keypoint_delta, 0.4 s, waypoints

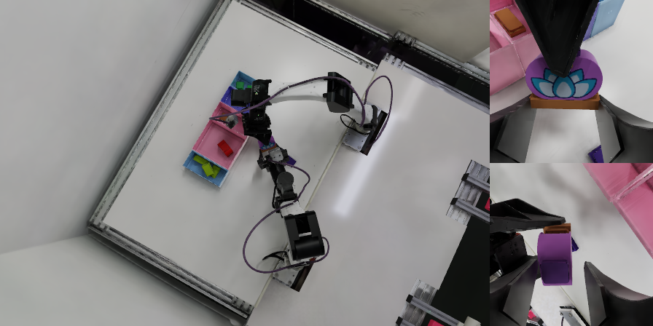R 74 1222 241, -6 77 -64, -12 63 77, 53. L 94 1253 205, -32 21 92, 93 -12 35, 63. Camera 1336, 0 99 12, 100 0 0

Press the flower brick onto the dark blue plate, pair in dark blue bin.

R504496494494505504491497498 L500500500489501496511499504
